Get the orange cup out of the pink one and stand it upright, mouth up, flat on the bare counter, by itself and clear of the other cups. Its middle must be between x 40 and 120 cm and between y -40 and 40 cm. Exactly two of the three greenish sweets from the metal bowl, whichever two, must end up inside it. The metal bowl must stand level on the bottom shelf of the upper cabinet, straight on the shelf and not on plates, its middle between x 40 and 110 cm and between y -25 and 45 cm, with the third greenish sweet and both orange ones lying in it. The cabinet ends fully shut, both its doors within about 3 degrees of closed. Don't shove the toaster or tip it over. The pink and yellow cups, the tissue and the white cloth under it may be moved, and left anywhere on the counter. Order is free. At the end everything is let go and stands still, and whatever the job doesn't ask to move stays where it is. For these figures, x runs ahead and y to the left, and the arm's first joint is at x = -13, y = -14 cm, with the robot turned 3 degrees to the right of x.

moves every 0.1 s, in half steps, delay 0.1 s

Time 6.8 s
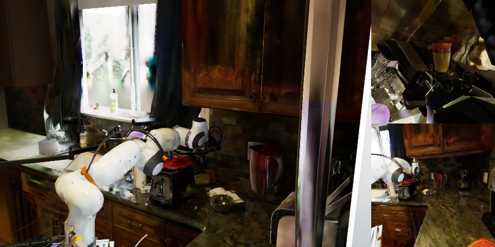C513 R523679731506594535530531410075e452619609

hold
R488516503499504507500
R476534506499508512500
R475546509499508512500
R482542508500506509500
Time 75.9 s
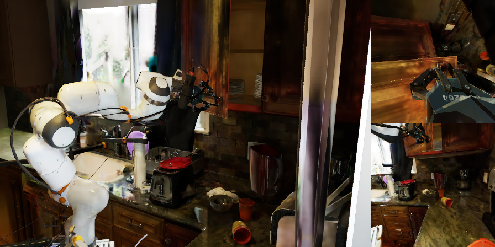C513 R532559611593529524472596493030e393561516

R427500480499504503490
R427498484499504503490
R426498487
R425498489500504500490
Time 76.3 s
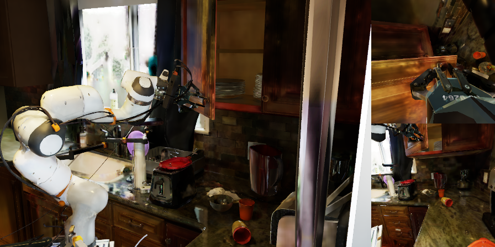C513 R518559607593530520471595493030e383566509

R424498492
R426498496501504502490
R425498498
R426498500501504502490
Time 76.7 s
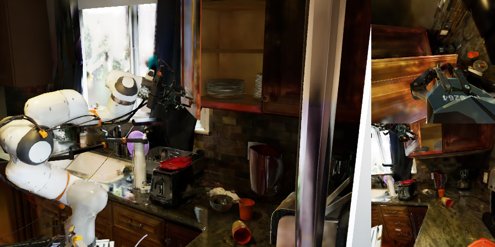C513 R504559605594530517470595494030e375572503

R423498504
R424498507500504500490
R425498509
R427498513501504502490
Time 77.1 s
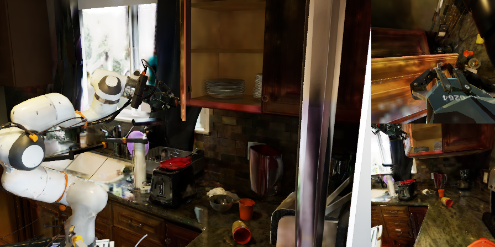C513 R489559605594531514469595495030e369577500

R426498515
R426498520501504502490
R426498522
R427498524501502502490
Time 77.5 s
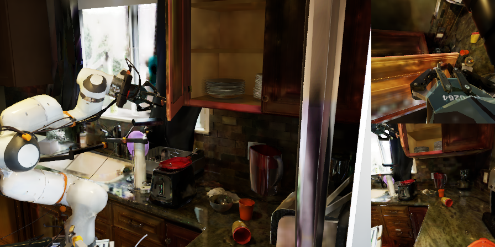C513 R474559608594532511468595496030e365580500

R429498527501502502490
R428498530
R431498533501502502490
R434498534501502502490
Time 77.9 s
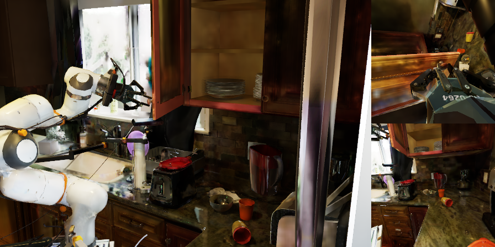C513 R460559612594532508468595497030e362581501

R435498536501504502490
R435498540
R437498541501502502490
R464496527
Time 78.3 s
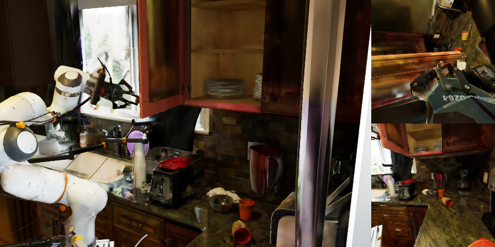C513 R447559619594533505467594498030e360579505

R470496526500502500490
R468496527
R458496534500500500490
R476496524
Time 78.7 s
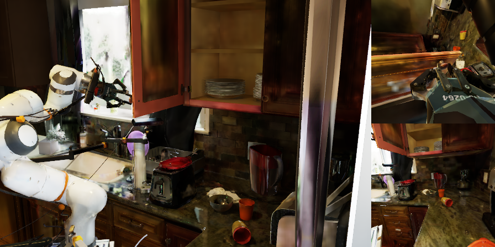C513 R440559623594534503467594499030e359577509

R486496517498500501490
R486496517
R481496522
R485496520500500500490
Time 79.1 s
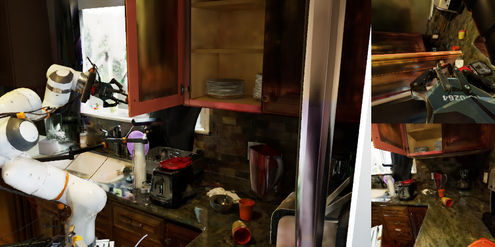C513 R436559626594534502466594499030e358575512

R488496516
R486496517
R486496517
R486496517
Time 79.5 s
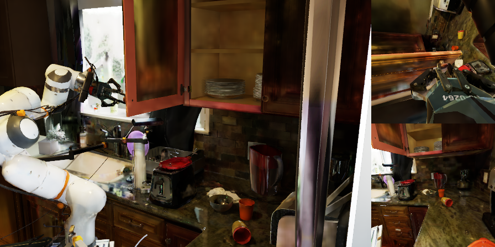C513 R434559628594534501466594499030e358574514

R492496512
R495496509
R499496507
R499496507
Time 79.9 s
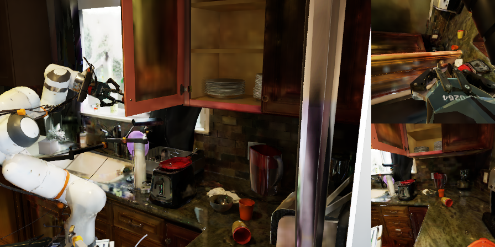C513 R433559629594534501466594499030e358574515

R499496507
R499496507
R499496507
R499496507
R499496507
R499496507
R499496507
R499496507
R499496507
R499496507
R499496507500498500526
R499496507500498500526
R499496507500498500526
R498496501502500499520
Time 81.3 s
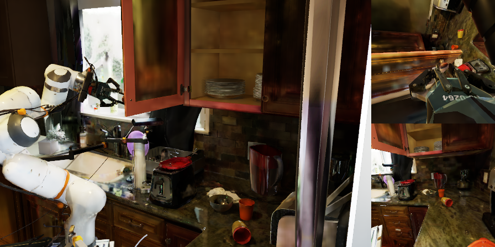C513 R433559630594534502466594499041e358574515

R495496498502500499511
R497500497
hold
hold
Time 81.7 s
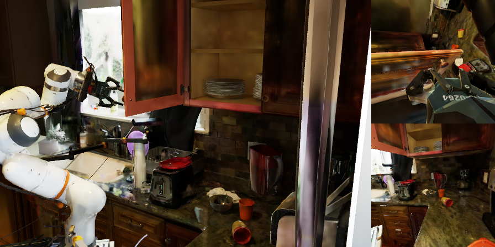C513 R432559630594534502466594499056e357574515

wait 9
R473500488502500504500
R446500476505500506500
R448498453510498509500
R474502442514500507500
R504508435517500508500
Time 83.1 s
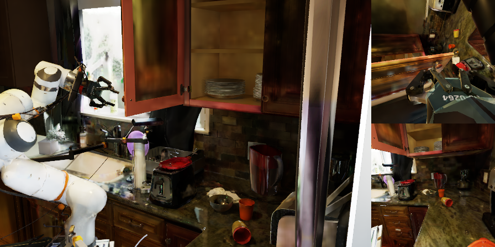C513 R424558623592538505462592505056e357578509

R506510436518498507500
R519514439517498510500
R531522447516500512500
R547532468514502516500
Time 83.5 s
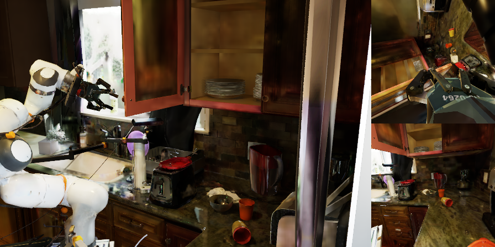C513 R427561609589544510455588517056e358587497

R553534481510502517500
R555538491508502518500
R554538493508502518500
R555538495507502516500
